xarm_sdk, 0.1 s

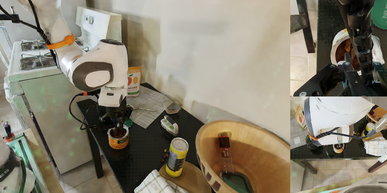R 369 -27 81, 0 1 -100, 100 -6 0, 26. Camera 124 -424 537, 59 60 -54, 73 -68 5
arm.set_servo_cartesian([368.9, -27.1, 81.0, -179.8, -0.5, 86.4])
arm.set_gripper_position(246)

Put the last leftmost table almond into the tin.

arm.set_servo_cartesian([366.9, -29.4, 143.6, -179.6, -0.1, 86.4])
arm.set_gripper_position(639)
